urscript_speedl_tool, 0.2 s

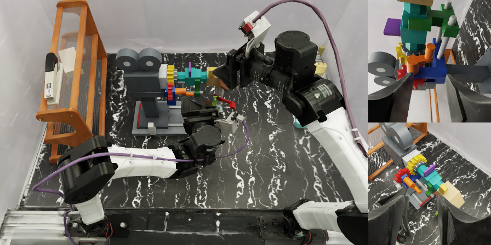R 81 519 482, -70 22 68, 70 3 71, 46. L -12 688 481, -4 4 100, 15 99 -4, 43. Camera 921, -3 85 52, 100 4 0

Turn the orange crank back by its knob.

speedl(in_tool([0.001, 0.003, -0.001, 0.00, 0.00, 0.00]), a=5) # right
rq_move(120) # right
speedl(in_tool([0.028, 0.025, 0.011, 0.04, -0.07, 0.24]), a=5) # left
rq_move(128) # left
